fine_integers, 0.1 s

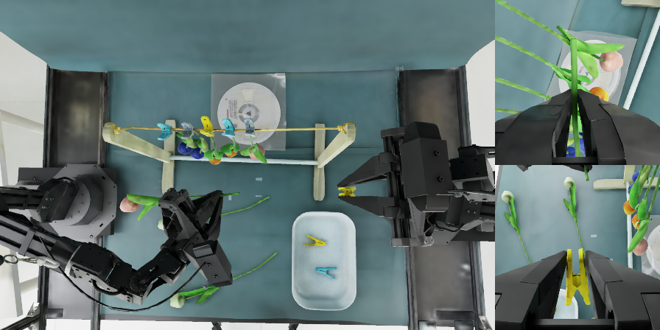R 21 -148 473, -9 77 -63, 99 2 -12, 13. L 10 59 326, 66 -50 -56, -74 -34 -58, 2. Camera 7 -20 975, 10 4 -99, 1 -100 -3
2133,-14806,47252,-16844,-16326,-6770,1284,1046,5916,32610,-20724,17651,-14500,175

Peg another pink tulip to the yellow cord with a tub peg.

4718,-12970,49345,-16320,-15601,-7798,884,1359,1720,35553,-21935,13751,-17669,0
